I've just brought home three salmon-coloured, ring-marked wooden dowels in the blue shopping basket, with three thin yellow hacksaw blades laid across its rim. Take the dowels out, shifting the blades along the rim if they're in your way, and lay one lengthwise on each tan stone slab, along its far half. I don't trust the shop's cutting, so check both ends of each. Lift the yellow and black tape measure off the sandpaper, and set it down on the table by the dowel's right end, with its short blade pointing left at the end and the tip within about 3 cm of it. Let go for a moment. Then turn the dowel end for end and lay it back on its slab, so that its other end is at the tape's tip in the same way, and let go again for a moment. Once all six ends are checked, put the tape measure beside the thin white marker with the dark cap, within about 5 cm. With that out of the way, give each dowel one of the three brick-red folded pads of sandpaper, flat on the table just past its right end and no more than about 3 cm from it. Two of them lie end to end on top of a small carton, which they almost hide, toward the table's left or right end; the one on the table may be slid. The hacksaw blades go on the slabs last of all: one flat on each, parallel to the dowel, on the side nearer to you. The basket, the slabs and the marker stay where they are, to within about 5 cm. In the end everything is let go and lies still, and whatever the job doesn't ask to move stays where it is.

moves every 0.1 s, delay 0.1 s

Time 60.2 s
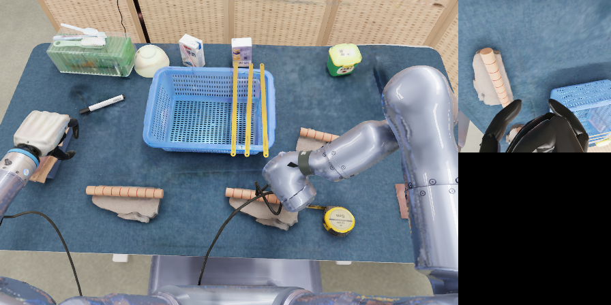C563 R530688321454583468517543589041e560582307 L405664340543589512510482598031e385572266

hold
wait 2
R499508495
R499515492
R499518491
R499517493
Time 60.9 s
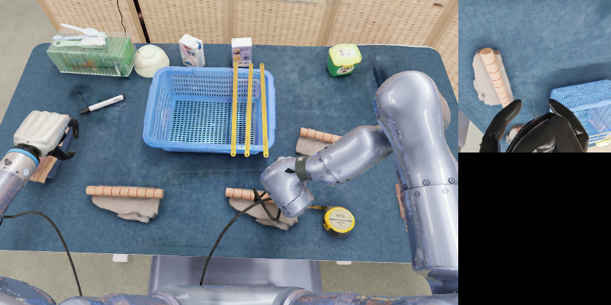C563 R530692318454583468518543588041e559585308 L405664340543589512510482598031e385572266

R499512495
R500508496
R500504499500500500467
R500503498500500500467
R500501499500500500491
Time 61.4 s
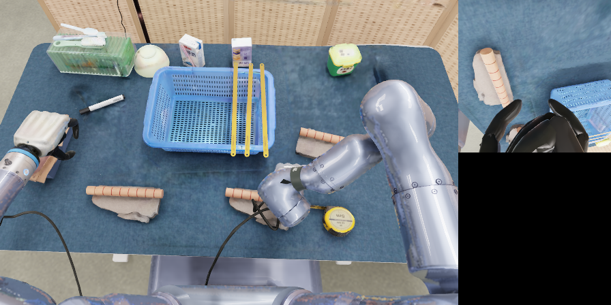C563 R529696317454583469518543589021e558590308 L405664340543589512510482598031e385572266

R500501499500499500491
R500501499500499500491
hold
hold
hold
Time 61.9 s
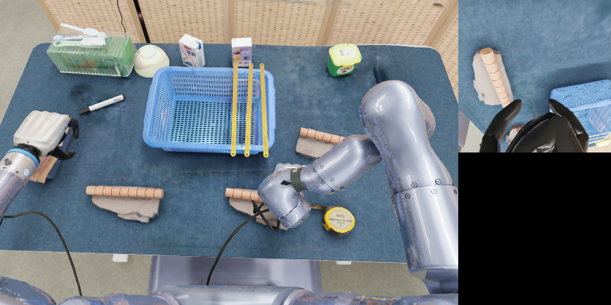C563 R529696317455583469517543589021e558589308 L405664340543589512510482598031e385572266

hold
R500490499
R500480499
R497478500501488500490
R497482499501477500490
R495488497501470501490
R495491498502468501490
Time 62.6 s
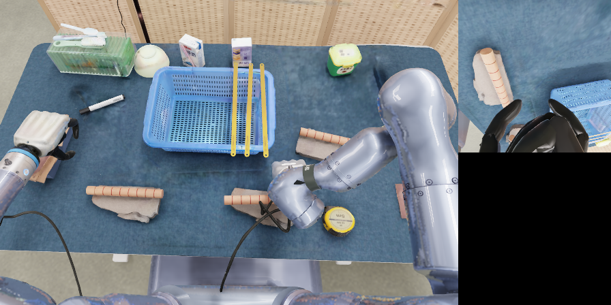C563 R529689315464584459497543590021e561582307 L405664340543589512510482598031e385572266

R494493497502467501490
R494492498501466501490
R494493499501466501490
R494494500501467501490
R493495500500467500490
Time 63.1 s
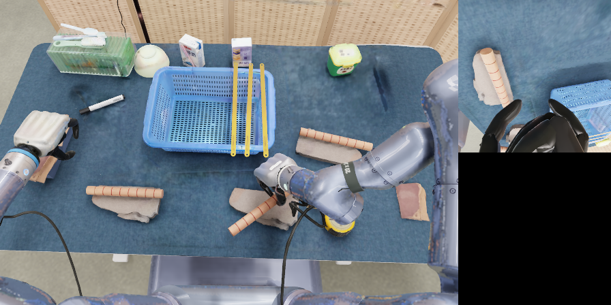C563 R526685313494585447445542573021e572575304 L405664340543589512510482598031e385572266

R493496502500467500490
R493497503500467500490
R494498502499467500490
R493498503499467500490
R494498503499467500490
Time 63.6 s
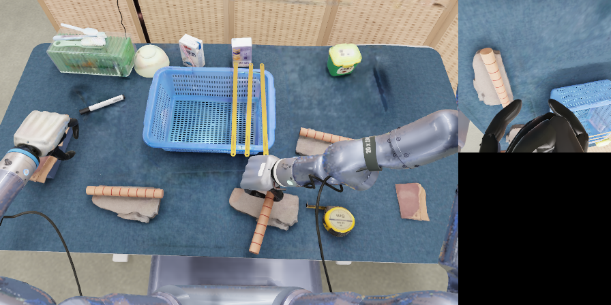C563 R522684314526584453414542528021e578570301 L405664340543589512510482598031e385572266

R494499503499466499490
R492500503499466499490
R491500501499466499490
R491500501500466499490
R491500501500465498490
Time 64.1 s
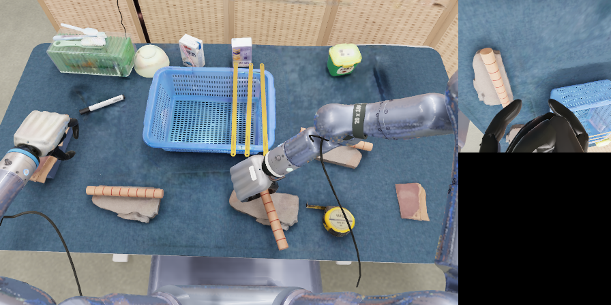C563 R519684317550584476414544474021e575574303 L405664340543589512510482598031e385572266

R491501501500465498490
R491501501500466498490e480522508
R492501501499466498490e478523507
R492502502500466499490
R492502500500467499490
